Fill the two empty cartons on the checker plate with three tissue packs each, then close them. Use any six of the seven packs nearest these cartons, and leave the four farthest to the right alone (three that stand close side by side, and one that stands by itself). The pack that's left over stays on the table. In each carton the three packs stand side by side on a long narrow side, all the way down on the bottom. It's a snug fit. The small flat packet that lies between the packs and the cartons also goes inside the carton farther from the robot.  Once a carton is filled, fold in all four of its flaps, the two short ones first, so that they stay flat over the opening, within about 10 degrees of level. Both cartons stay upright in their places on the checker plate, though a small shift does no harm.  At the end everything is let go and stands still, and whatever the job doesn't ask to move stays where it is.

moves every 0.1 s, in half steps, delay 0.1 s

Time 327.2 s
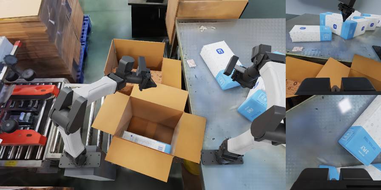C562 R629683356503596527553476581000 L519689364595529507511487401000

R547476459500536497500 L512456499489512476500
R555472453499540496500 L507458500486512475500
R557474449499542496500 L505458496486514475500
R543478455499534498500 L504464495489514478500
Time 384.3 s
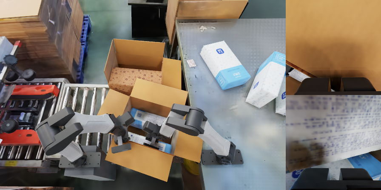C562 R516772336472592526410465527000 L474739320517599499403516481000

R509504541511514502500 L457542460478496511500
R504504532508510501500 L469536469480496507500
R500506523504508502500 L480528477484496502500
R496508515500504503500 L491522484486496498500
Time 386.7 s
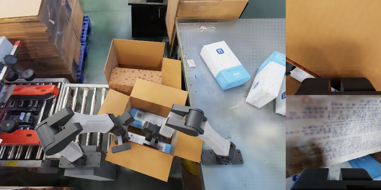C562 R515771334471593523411465529000 L474739320518598497404517480000

R494498502 L504492495491496494500
L504492495491496494500
L504492495491496494500
L504492495491496494500
R507472500496496501500 L504484495491496494500
R513442498490494500500 L505474496492496493500
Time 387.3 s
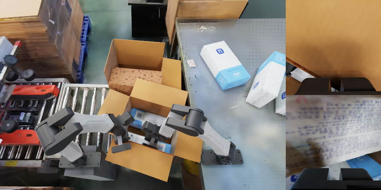C562 R515771334470593523411464529000 L474739320518598497404517480000

R519426498487494500500 L503468498492496493500
R551444504484498495500 L514466509496482491500
R590480510481502484500 L525464523499468488500
R601516501482500476500 L525466523499468488500
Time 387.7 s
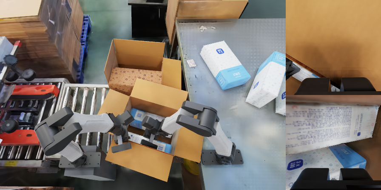C562 R512757335464591519414459530000 L475738320519598497404518477000

R610532497483500470500 L529474528499462486500
R608528496485500474500 L530484533501454484500
R604514504492500476500 L535492539501448484500
R602500515499500476500 L540494543502444483500
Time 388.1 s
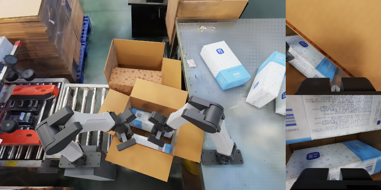C562 R526759337474596513411471536000 L478737323524597501410522462000

R574472524516492478500 L540498543501444482500
R550452530528486481500 L534500542501444482500
R529432535541482484500 L528504534501448484500
R515424539548482484500 L525504529499454486500
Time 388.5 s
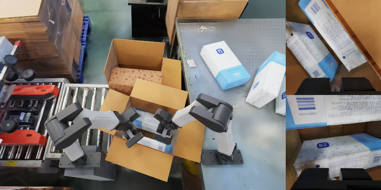C562 R534754340479596518409474533000 L481741327528596506423526442000

R508422534552482483500 L523504527500460487500
R506424531554484482500 L522504526500464487500
R516426531554488479500 L521502527502468489500
R519426536556492478500 L519502526502470489500
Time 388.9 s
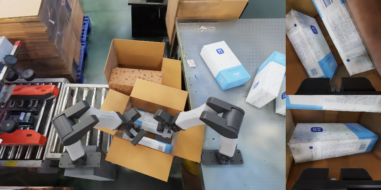C562 R532740344480590539406471517000 L482745329529595510436527428000

R527430535556496475500 L521500527503472490500
R532434536557498472500 L519500528503476490500
R541442531555502466500 L519498528504478492500
R547446529553506465500 L519496528507480492500
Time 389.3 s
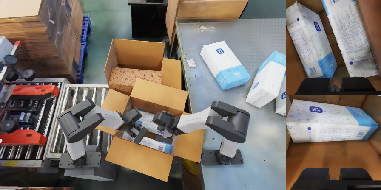C562 R533731347486581557403476509000 L483748330530595512442528423000

R552448526551508461500 L520496530507482492500
R557452522550510460500 L517496532507482492500
R568458514549512458500 L518498537511482492500
R579466505549514458500 L520500540514482492500
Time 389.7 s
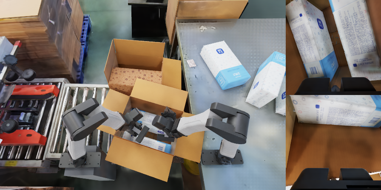C562 R538722350500566575401490509000 L484750332530594517448531420000

R582496488530512477500 L519504546517482492500
R579520478510508497500 L518504547517482492500
R558536471495504516500 L518500544515484494500
R550552467481500524500 L520494540514486492500
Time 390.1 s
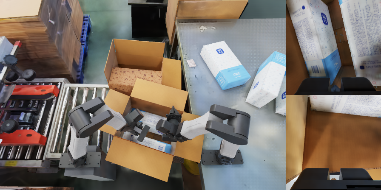C562 R545720349504557582401492511000 L484754335529593523451535420000

R544572459467496523500 L521490537512488493500
R541588451456492521500 L518490534511488492500
R535600443450490520500 L516492531510490493500
R532608436444488519500 L513494528508490494500
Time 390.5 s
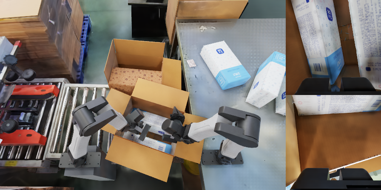C562 R547720347491559581405471511000 L485755338529591528454540420000

R527614429439484519500 L511496527508490494500
R526618422435482517500 L511496527509490496500
R523618417432482514500 L510496530509490496500
R522618413432482509500 L509496528509490496500
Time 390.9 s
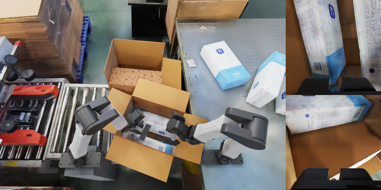C562 R544725343470567568414451511000 L486757340529590532456543421000

R522616416431482505500 L509498531509490496500
R522612423431484502500 L510500533511490494500
R518616454433490488500 L509504538512490496500
R513622480435494474500 L507508542515490496500
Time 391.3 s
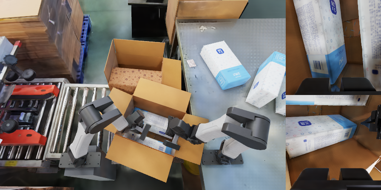C562 R539733337456577547419444517000 L485759342528589536457545422000

R518606487450496470500 L507500540514490495500
R515582506464498472500 L507496540514490495500
R516566515475498474500 L508492537512492496500
R519566526480500470500 L507494535512492496500
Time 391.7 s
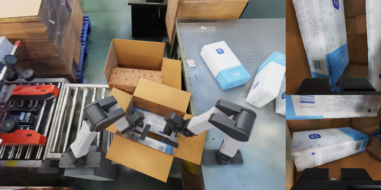C562 R538745340465589531414457528000 L485761344528587541458549423000

R523554517485500474500 L506492531508494497500
R530550510485498474500 L505492529508494497500
R533548507486498475500 L506490528508494497500
R534550512487498477500 L507492525506496498500
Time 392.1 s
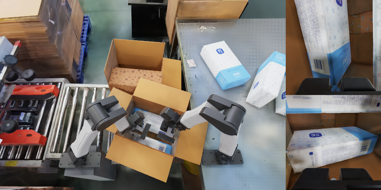C562 R537748344472592527412464530000 L485762345527586543460551424000

R532546509489498478500 L505492524506496498500
R532544506490498480500 L505492524506496498500
R529540505491498482500 L505492524506496498500
R529540505491498482500 L505492524
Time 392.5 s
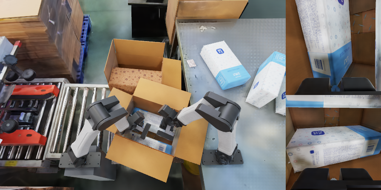C562 R538751346477594525410469532000 L485763346527585544460552424000

R529540508493498480500 L505492524
R528536504492498483500 L504492522
R529534498494498485500 L506490521
R529530495495498486500 L506490521
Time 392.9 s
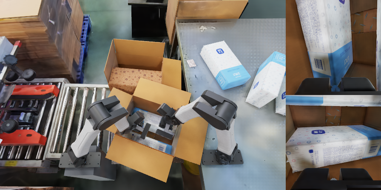C562 R537752348479595523409472532000 L485763346527585545461552425000

R529530495495498486500 L504490519
R528530497496498488500 L505492516
R528530497494498489500 L500496507
R523524497496498491500
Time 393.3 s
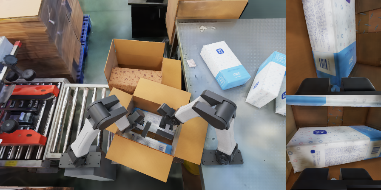C562 R539755348482596521408476532000 L486762349528584547462555425000

R514512499498500494500 L496502498
R504504499 L496502498
L496502498
L495502496
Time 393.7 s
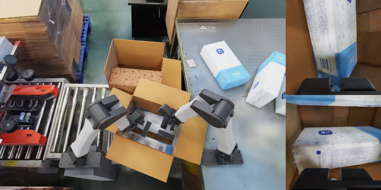C562 R541756347484597520408478532000 L486762349528584547462555425000

L496502498
L498502497
hold
hold
hold
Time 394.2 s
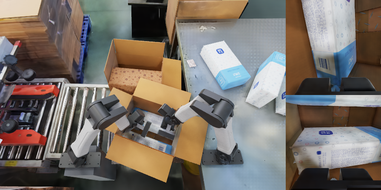C562 R541756347484597520408478532000 L485762349527584546462554425000

hold
hold
R513502500500504500500 L519500508502504499500
R525506496500510500500 L536502518502510496500
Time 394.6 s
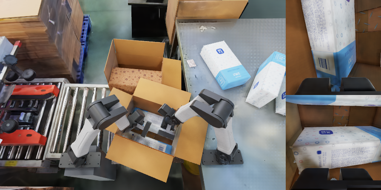C562 R541756347485597521408478532000 L486762349527584546461554425000

R524506495500508500500 L533510517502510496500
R521506494500508500500 L518524504500508500500
R513502498501506502500 L495542484492506503500
R507500500501506504500 L485550471486504505500
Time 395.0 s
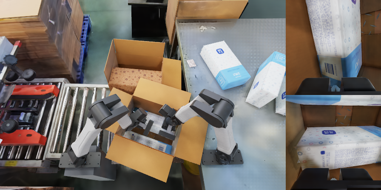C562 R543757347486597520408480533000 L489763352528584547460555427000

R507502500501506504500 L480548460482504506500
R507502500501506504500 L473550448476504508500
R506502501501504504500 L462554433471504512500
R498502504 L453558418466504515500
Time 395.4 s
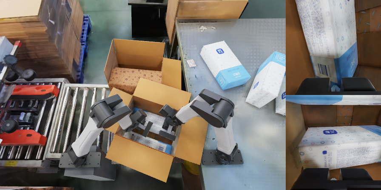C562 R544757346486597520408480534000 L488765351526585546458553426000

R494502505 L452554411465504514500
R492506503 L449550406464502515500
R496510501 L449546403465502514500
R499512498 L452538403464502512500
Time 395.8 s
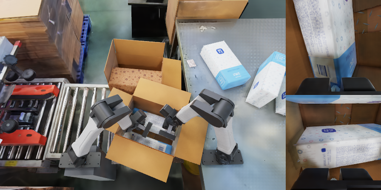C562 R544757347485596522409478535000 L487766350526586545458552426000

R496510501501500502500 L458536409467502510500
R492508503 L462536416472502509500
R491518504 L463536428472500509500
R489530506502500503500 L464536437473500508500
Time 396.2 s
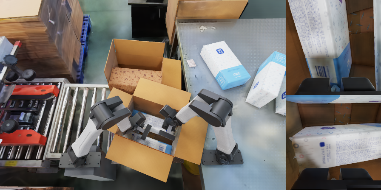C562 R544759347485596522409478535000 L486766346525587543456550425000

R491538504 L467534440473500508500
R488538507 L467534440473500508500
R488532507502498503500 L467534440473500508500
R489528506 L467534440473500508500
